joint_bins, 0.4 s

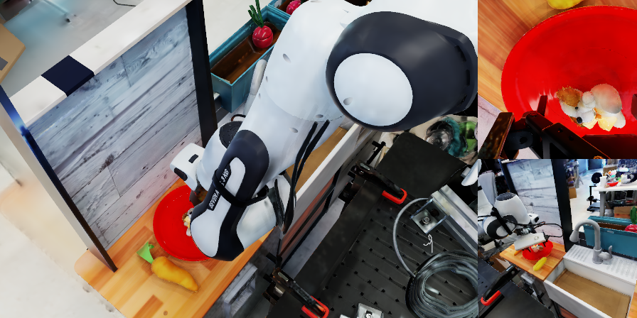R joints -1 65 10 -109 12 189 -61, 585 102 20, 24 16 -96, -76 64 -9, 86. Camera 235 377 938, 35 -41 -84, -76 -64 0

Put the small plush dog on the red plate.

125 99 130 102 129 125 129 251
